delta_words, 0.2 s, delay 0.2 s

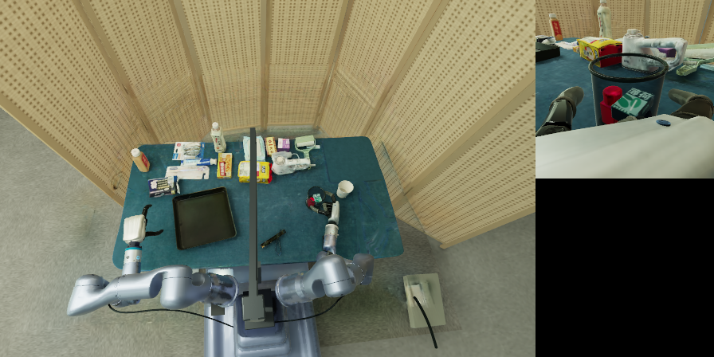R 279 1268 545, -73 11 68, 68 1 73, 97, tips 1 71 145, -6 157 145, -16 79 90, -33 76 77, -52 81 74. L -464 1120 393, 46 61 64, -40 -51 76, 103, tips 3 53 158, 8 145 159, 23 70 97, 37 78 83, 50 83 70. Camera 1333, 1 88 47, 100 -2 0

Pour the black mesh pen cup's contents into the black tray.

R left 2 down 1 away 1 tipaway 0 close 62t500508495i499492501
